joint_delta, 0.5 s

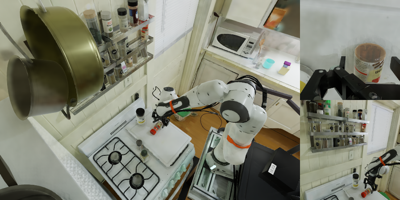R joints 10 5 -16 -141 27 143 -110, 479 -14 91, 4 25 -97, -99 15 0, 74. Camera 228 571 1165, 31 -55 -77, -87 -49 0

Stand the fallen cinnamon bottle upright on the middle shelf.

R537496500496345523663499
